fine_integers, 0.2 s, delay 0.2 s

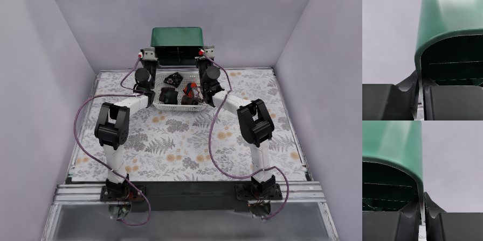R 575 -68 317, 93 6 35, 4 -100 5, 3. L 582 162 316, 92 -8 39, -8 -100 -3, 3. Camera -191 22 943, 52 1 -85, -1 -100 -2
57550,-6803,31662,-17774,-1095,-25809,258,58169,16229,31578,17092,-1048,25779,287

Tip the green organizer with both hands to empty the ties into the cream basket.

57172,-6914,29928,-17529,-965,-25948,0,58218,15935,29424,17350,-1326,25519,0
